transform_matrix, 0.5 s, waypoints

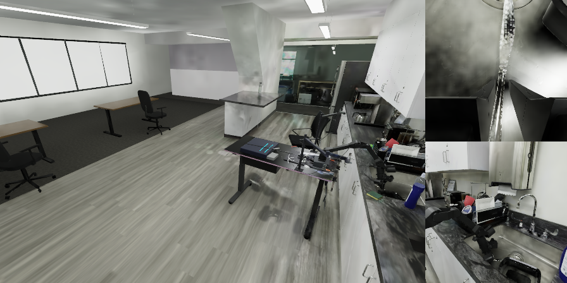R 531 -42 15, 30 -23 -93, -52 -85 4, 19. Camera -90 -2142 1143, -45 80 -40, 87 49 0
matrix: 0.799 -0.520 0.303 0.531 -0.469 -0.853 -0.229 -0.042 0.378 0.041 -0.925 0.015; gripper: 0.019

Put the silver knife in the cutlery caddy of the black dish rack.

matrix: 0.802 -0.517 0.300 0.531 -0.464 -0.855 -0.231 -0.041 0.376 0.046 -0.925 0.013; gripper: 0.000
